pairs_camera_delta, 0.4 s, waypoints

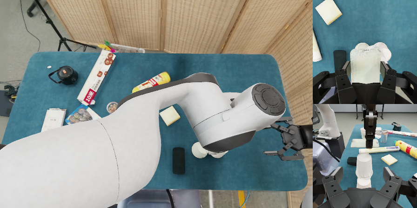R 370 124 625, -91 16 39, 0 -93 38, 76. L 212 113 644, 0 38 93, 100 1 -1, 54. Camera 865, 0 -37 -93

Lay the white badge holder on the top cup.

R: position x=+0 y=+0 z=+0 rotation rx=+0.0 ry=+0.0 rz=+0.1 grip=+1 | L: position x=+28 y=+12 z=+19 rotation rx=-0.1 ry=+0.2 rz=+0.1 grip=-10
